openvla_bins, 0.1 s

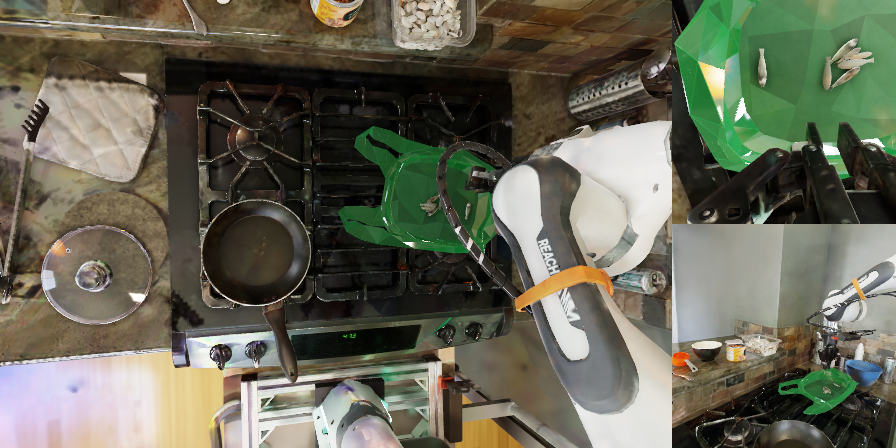R 272 -73 687, -24 -1 97, -95 -19 -24, 20. Camera 770, 21 1 -98

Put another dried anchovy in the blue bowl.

126 127 129 128 128 127 57
